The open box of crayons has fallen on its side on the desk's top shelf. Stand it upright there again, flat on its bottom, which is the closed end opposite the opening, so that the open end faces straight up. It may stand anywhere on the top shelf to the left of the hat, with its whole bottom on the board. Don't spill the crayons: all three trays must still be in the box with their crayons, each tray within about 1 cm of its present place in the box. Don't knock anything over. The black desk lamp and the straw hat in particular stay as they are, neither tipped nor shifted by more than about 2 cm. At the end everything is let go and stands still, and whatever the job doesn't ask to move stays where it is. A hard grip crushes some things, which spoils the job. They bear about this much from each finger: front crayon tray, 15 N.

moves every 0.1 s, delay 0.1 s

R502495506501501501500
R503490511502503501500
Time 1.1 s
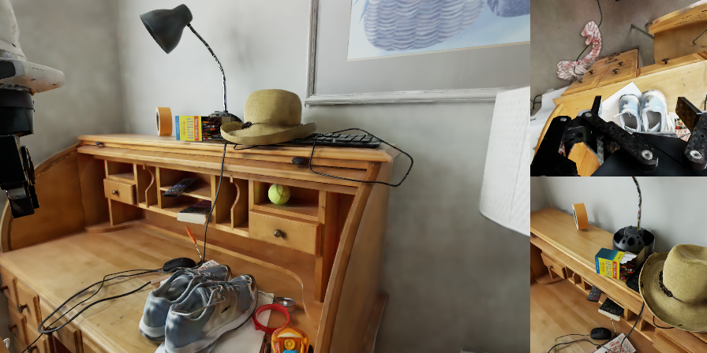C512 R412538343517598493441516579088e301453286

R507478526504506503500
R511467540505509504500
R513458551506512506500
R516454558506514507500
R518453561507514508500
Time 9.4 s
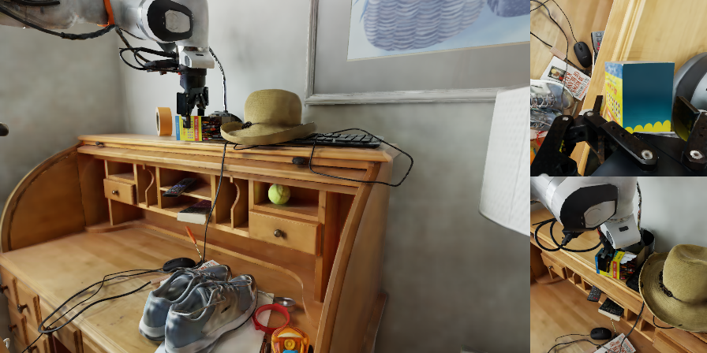C512 R445506459491595529526474593075e373473355

R500500500500500500460
R500500500500500500460
R500500500500500500460
R500500500500500500460
R500500500500500500460
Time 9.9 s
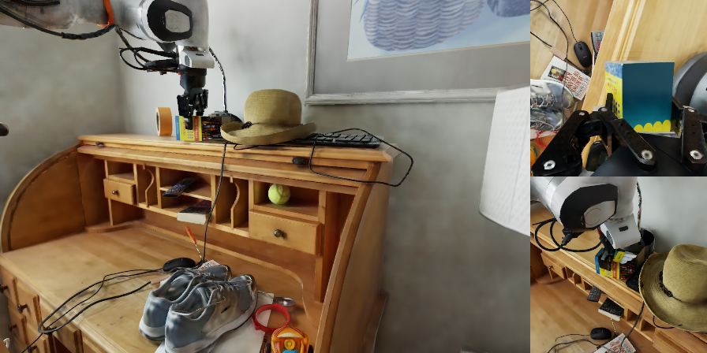C512 R445506459491595529526474593064e372472354

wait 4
R498497497501500497490
R496494495501500495490
R491488490502499487490
R486481485503498481490
R478477482504496476490
R472475478504494474460
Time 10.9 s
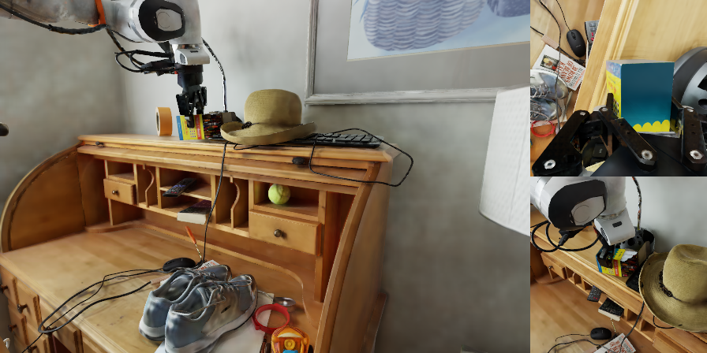C512 R445502461506595531522469592062e365465350

R469478479504492473460
R468483482504491473460
R469489488504491473490
R470492494504490473490
R471495501504490474490
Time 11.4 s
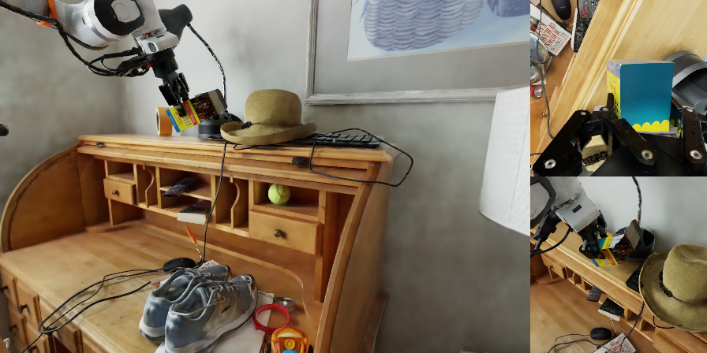C512 R438495461536586536501461592062e350452339

R472495507505489474490
R472496512505488474490
R472496516505487474490
R472497519504486475490
R473498521504485475490
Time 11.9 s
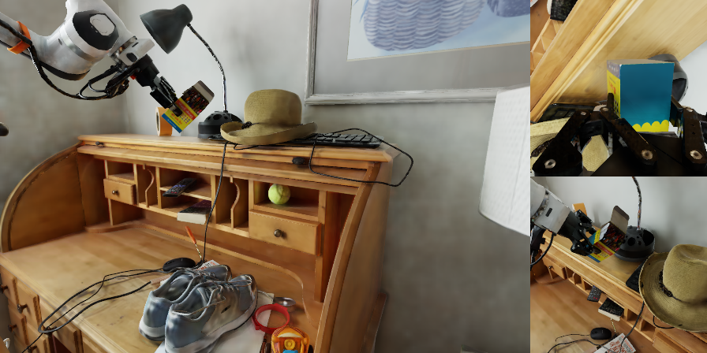C512 R432494469557569544476462589062e345449334

R474498522504485475490
R475499524504485476490
R476502526504484476490
R477504528503484477490
R479506528503484477490
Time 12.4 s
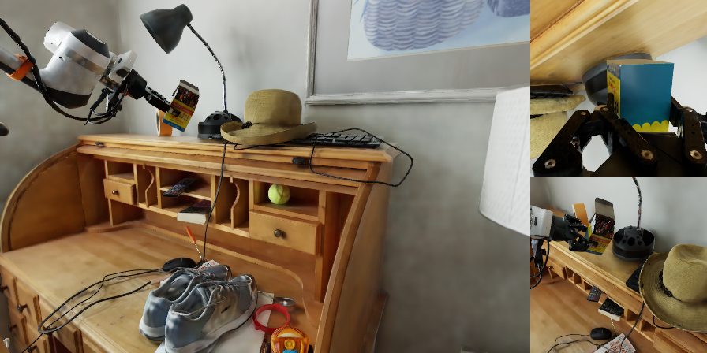C512 R427495478569546556451473583062e345450336

R481505528503485478490
R485501522502488484490
R486500521502489485490
R487500519502489485490
R487500517502490485490
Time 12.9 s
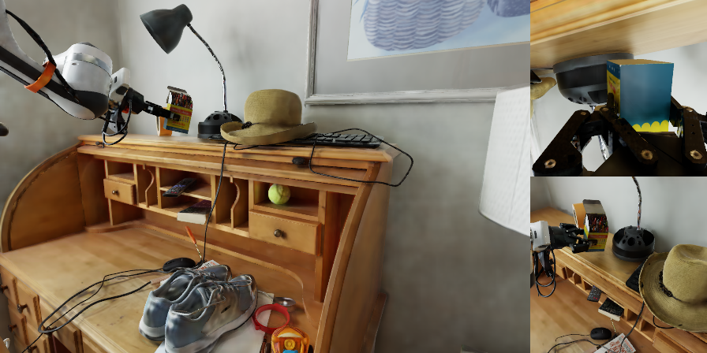C512 R423498485570527566435485575062e346452340

R489502513502492487490
R490502511501493488490
R490503509501494489490
R490502507501495491490
R490503506501495493490
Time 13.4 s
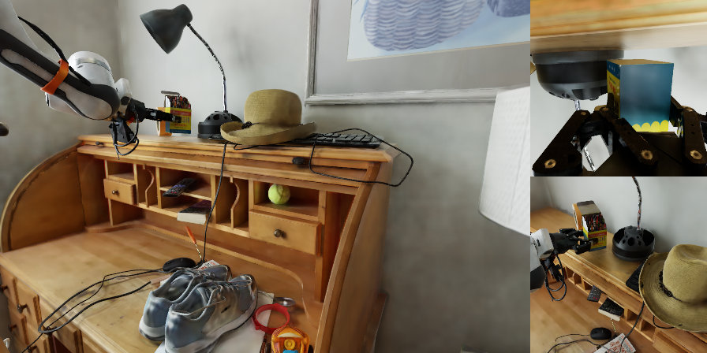C512 R423500489568515572428495569062e347453343

R489504504500496494490
R490503502500497496490
R490502500500498498490
R490500499
R490500499
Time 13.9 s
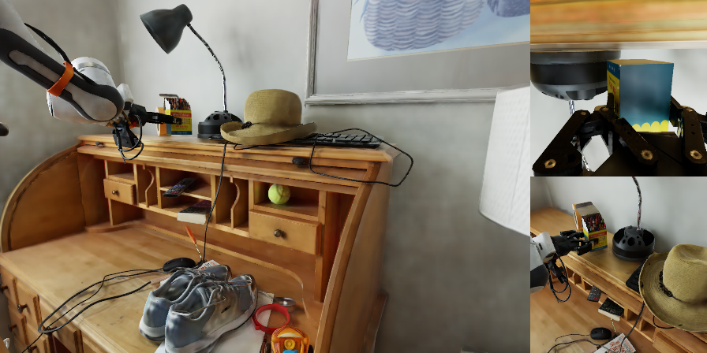C512 R422501490567512573427497568062e347454344

R491499498
R491499498
R492500498
R495500496
R497500495
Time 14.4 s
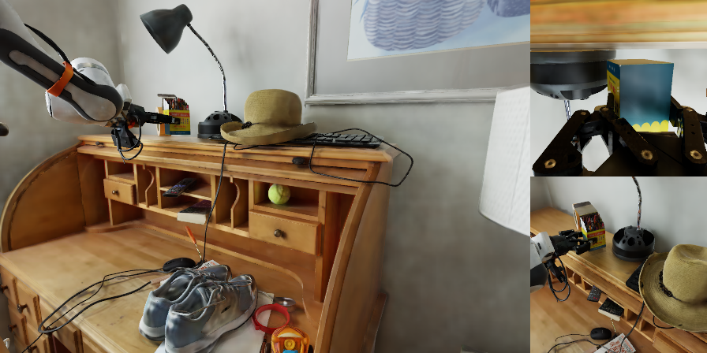C512 R420501491566511574426497567061e347453344

R499499494
R500498495
R501498496
R501498498
hold
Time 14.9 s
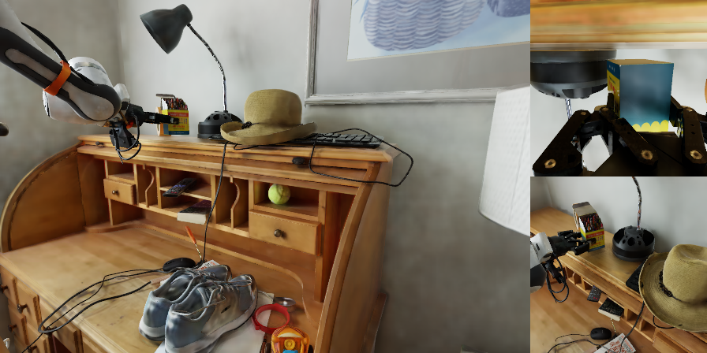C512 R420501490566511574426498567061e346453343

hold
R500501501
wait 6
R500505501
R500509502501500500490
R500511502
R500512502
R501509502
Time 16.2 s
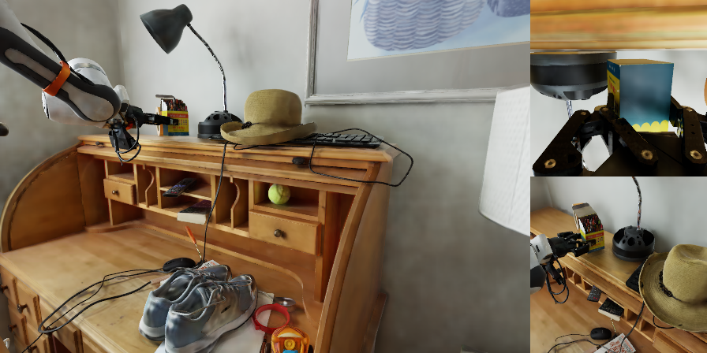C512 R420503489566511574426497567061e346453343

R501507502
R502504502501500500527
R502503502501500500527
R502502502501500500527
R501503503501500500520
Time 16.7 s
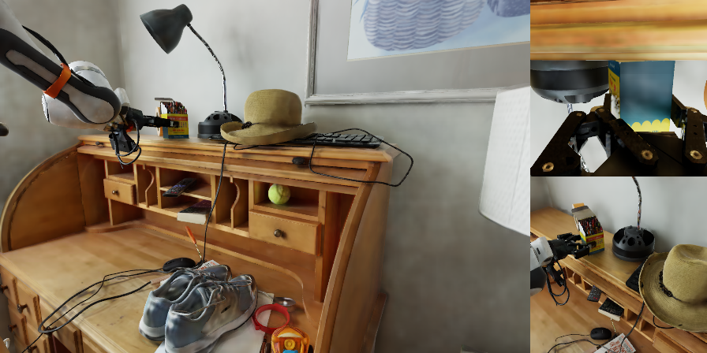C512 R420503489566510574426497567077e346453343

R500504502500500501511
R500505502
R501505502
R501505502
R501504502
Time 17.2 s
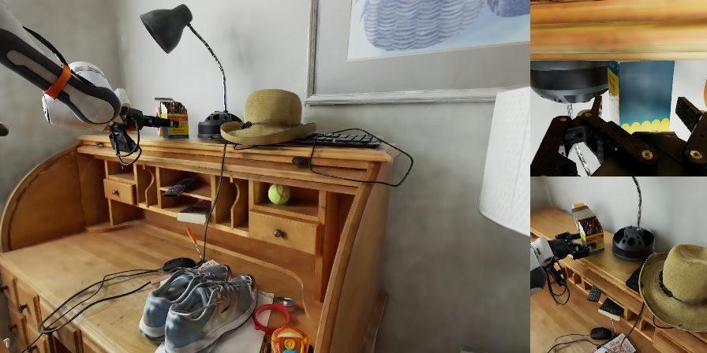C512 R420504490566510574426496567088e346453344

R500502502
hold
hold
hold
R496498495
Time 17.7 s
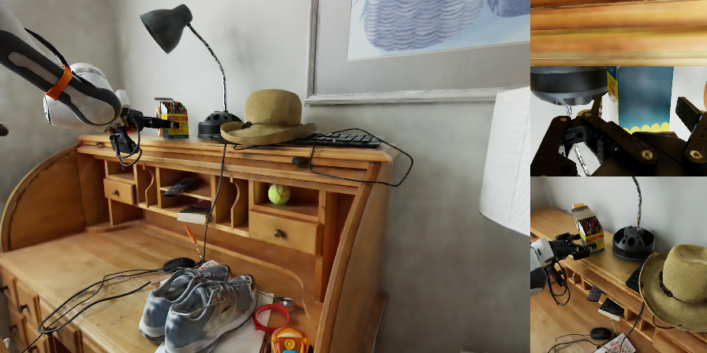C512 R420504490566510574426496567088e346453344

R492497490
R483491479
R476485469
R476484466
R472475459
